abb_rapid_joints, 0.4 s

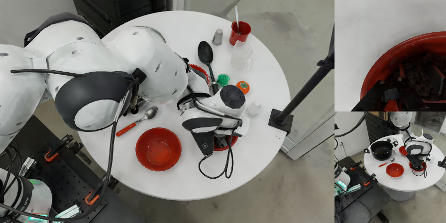R joints -19 53 -7 -102 19 155 -17, 567 -272 20, 3 4 -100, 39 92 5, 39. Camera 181 -385 950, 35 30 -89, 65 -76 0
MoveAbsJ [-18.8,53.2,-6.7,-101.8,19.3,154.8,-16.6], vmax, fine, tool0;
g_MoveTo 39.5;

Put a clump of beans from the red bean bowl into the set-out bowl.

MoveAbsJ [-18.8,53.5,-6.8,-101.3,19.3,154.5,-16.6], vmax, fine, tool0;
g_MoveTo 0.0;
